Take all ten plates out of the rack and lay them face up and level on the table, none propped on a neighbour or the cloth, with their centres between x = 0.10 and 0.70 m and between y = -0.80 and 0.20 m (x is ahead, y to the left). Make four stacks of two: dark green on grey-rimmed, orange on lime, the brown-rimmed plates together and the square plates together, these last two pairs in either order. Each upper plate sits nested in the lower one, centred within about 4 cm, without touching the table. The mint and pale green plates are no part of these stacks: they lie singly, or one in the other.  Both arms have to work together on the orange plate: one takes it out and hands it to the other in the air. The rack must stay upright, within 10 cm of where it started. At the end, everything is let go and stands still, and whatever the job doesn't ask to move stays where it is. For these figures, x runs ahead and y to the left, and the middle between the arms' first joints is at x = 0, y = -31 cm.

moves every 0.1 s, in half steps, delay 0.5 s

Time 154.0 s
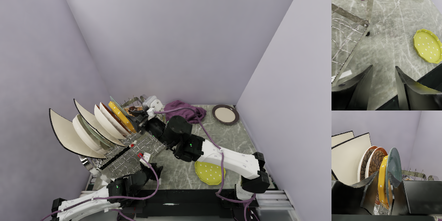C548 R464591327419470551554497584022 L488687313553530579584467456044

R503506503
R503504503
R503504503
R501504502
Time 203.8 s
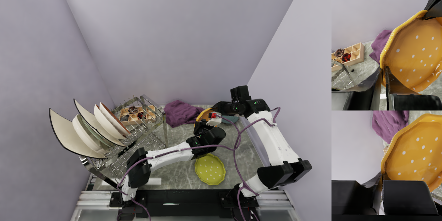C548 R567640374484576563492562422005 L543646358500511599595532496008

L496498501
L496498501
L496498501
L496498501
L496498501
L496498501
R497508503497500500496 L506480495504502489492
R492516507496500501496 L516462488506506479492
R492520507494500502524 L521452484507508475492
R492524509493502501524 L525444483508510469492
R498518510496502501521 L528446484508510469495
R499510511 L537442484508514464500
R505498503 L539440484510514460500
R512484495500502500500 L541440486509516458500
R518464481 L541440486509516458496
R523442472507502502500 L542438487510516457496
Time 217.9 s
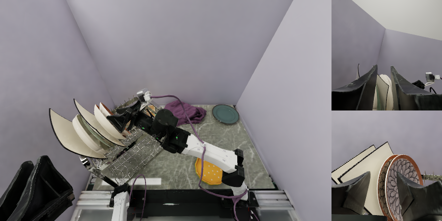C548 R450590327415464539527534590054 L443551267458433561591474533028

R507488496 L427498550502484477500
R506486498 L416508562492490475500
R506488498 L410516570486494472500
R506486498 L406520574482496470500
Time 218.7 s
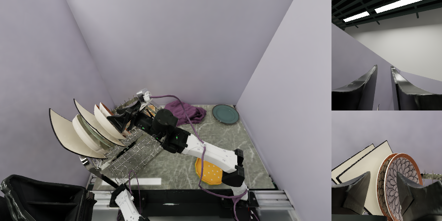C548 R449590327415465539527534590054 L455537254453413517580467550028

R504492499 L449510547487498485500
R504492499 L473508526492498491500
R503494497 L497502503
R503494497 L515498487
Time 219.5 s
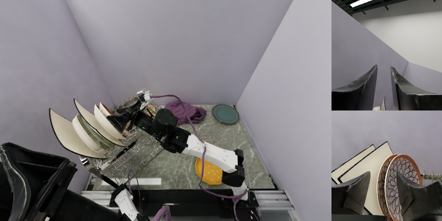C548 R450589327415465539527534590054 L440541267440424525573461556028

R503496497 L514496488504502505500
R502496499 L509498492
R502496499 L503498497
hold
L495500504
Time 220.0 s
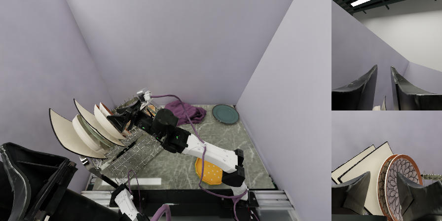C548 R450589327415465539527534590054 L441540265441423524573461555028

L495502504
L495502504
L497502505
hold
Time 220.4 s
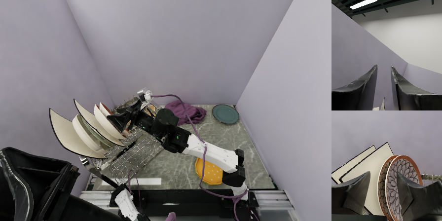C548 R450589326415464539527534590054 L443540264442422523574461555028

R495508497497502503500
R491514492497502505500
R482524492497502505500
R472536490495500504500
R463544487
R457548487
R450562491
R441580496495500494500
R435592501494500490500
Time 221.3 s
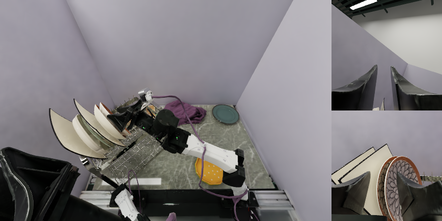C548 R450589327417462540527535590054 L443540264442422523574461555028

R430602505494498487500
R439596506494498487500
R450582504495498488500
R459568501495498488500
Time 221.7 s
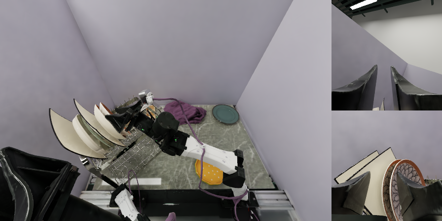C548 R450586324419457539525535590054 L443540264442422523574461555028

R463564500496498490500
R462564499495498488500
R462566499495498488480
R463564500495498488480
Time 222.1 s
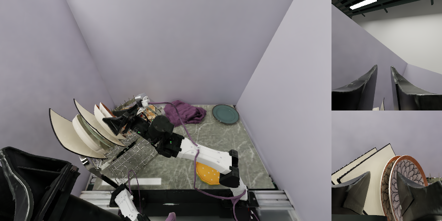C548 R446591325418458540526536590054 L443540264442422523574461554028

R469554501496500490485
R483530502498500494500
R498504501
R507488499
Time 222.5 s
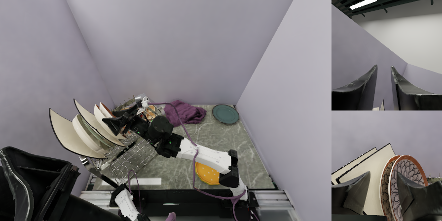C548 R445592325418458540525536590049 L443540264442422523574461554028

R509486498
R509486498500500503480
R509486498500500503480
R507490499500500500485
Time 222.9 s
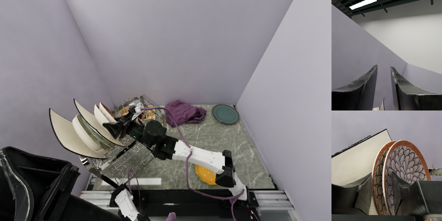C548 R440601325416464540527536589035 L443540264442422523574461554028

R505498496499500498494
R503498495500498497495
R503498495500498497495
R503498495499498498481
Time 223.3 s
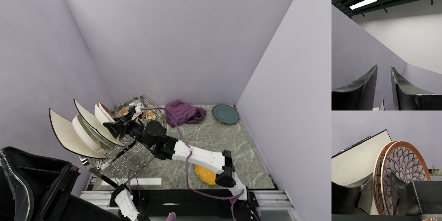C548 R441600326417462540527536589020 L443540264442422523574461554028

R503498497
R502500496497500497482
R499506493496500495486
R498506494497500497486
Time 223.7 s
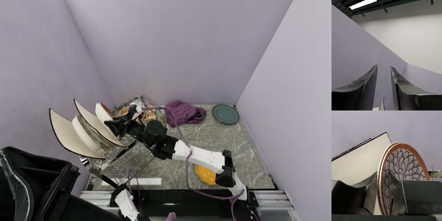C548 R441600326417461540527536589020 L443540264442422523574461554028

R498506494497500497486
R499506496
R499506496
R499506496
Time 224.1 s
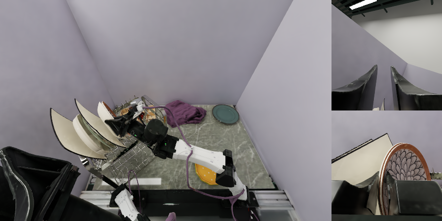C548 R441599326417461540526536590015 L443540264442422523574461554028

R497506497
R496506495
R496506495
R496506495
R496506495
R551400485509500529490
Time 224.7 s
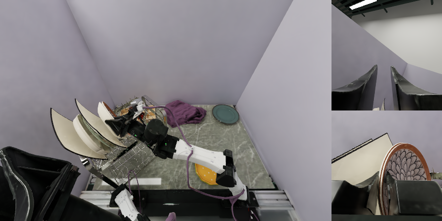C548 R441599326417461540526536590015 L443540264442422523574461554028

R602296474521500561490
R649236463527500583490
R695174452535498605490
R717150441538498613490
R737132428543498619490
R726162431543498614490
R722188432544500605490
R716214434543500598490
R720222433543502589490
R730220432546506587490
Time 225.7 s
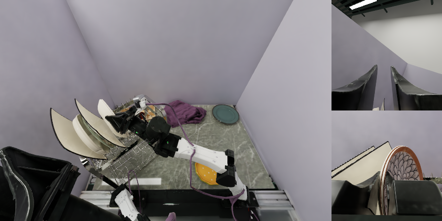C548 R445588326420455540524538590013 L443540264442422523574461554028

R743218435550514579490
R757216438550520570490
R769216443550528563490
R780218447548534559490
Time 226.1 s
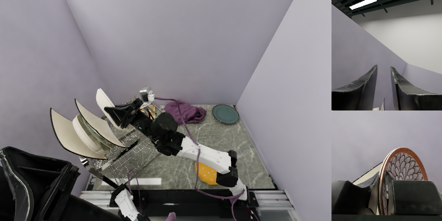C548 R450577324425445538520537591012 L443540264442422523574461554028

R782234456544540554490
R777252465541544550490
R764282477532546543490
R745312489529548536490
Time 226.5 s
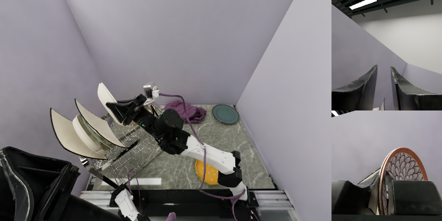C548 R455571323425446538525531592012 L443540264442422523574461554028

R725346500521548530490
R708370507515548524490
R690398515510546521490
R676420522506546516490
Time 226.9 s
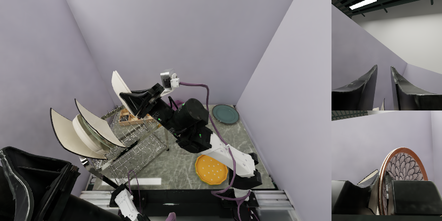C548 R473559322427449545540522589012 L443540264442422523574461554028

R662442528501544513490
R652452532498544513490
R640456529499540514490
R631458532498540515490
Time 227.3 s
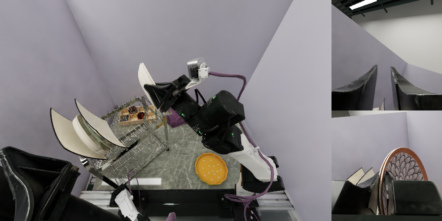C548 R491556325432459561560518578012 L443540264442422523574461554028

R617446525503534521490
R605436520507528526490
R583418510512518532490
R566402503517510538490
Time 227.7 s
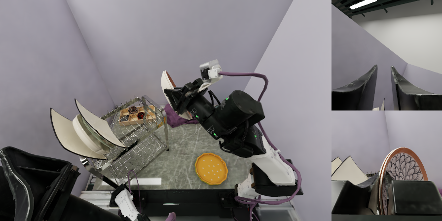C548 R504567329441478577577514563012 L443540264442422523574461554028

R552390499521506543490
R548384498522504544490
R547384496522502544490
R548384498522502544490
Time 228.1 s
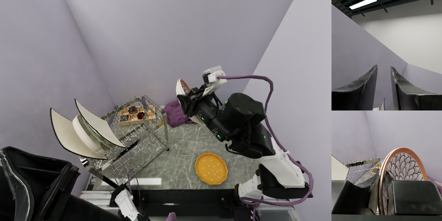C548 R514575333451491587586508550012 L443540264442422523574461554028

R546384495522502544490
R542386493522500544490
R531394489523498541490
R518412490519498537490
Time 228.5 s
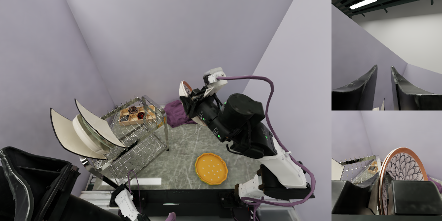C548 R515576333452492588587508548012 L443540264442422523574461554028

R502434493515496529490
R489456499510496523490
R481474503507496518490
R479484503505496512490
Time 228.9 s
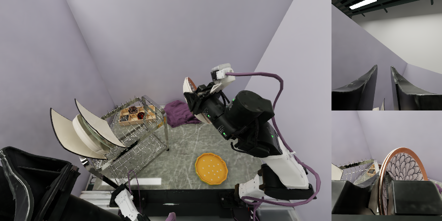C548 R520570334455486588588511547012 L443540264442422523574461554028

R477490501502496509490
R477498504501496504490
R477506504
R484506503
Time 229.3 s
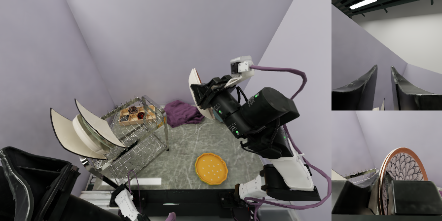C548 R523563333457477587587517547012 L443540264442422523574461554028

R493502498
hold
R506498498
R507498499
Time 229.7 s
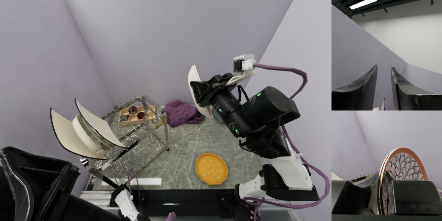C548 R521561333457474587586519548012 L443540264442422523574461554028

R514512504496506498490 L504512507493498498500
R523524509493510495490 L507524515488498495500
R545558519485522486490 L516556534471498488500
R570584529476532478490 L523582551457498481500
